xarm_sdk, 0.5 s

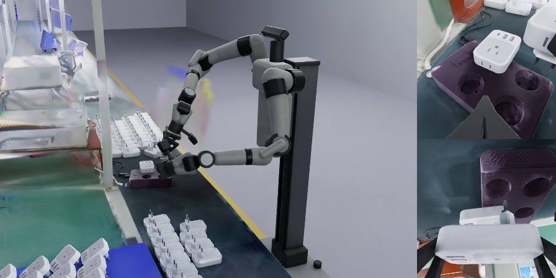R 485 -20 128, 43 -5 -90, 24 97 6, 82. L 540 77 84, 34 -85 -41, -93 -37 1, 0. Camera 921 1695 819, -32 -88 -34, -94 35 0
right.set_servo_cartesian([484.6, -19.8, 127.6, 176.2, 25.3, 164.4])
right.set_gripper_position(772)
left.set_servo_cartesian([540.3, 76.6, 84.0, 179.1, -66.0, -67.5])
left.set_gripper_position(0)

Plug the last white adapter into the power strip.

right.set_servo_cartesian([489.4, -19.1, 107.3, 179.3, 27.5, 166.1])
right.set_gripper_position(385)
left.set_servo_cartesian([540.7, 75.8, 84.7, 179.7, -66.1, -68.1])
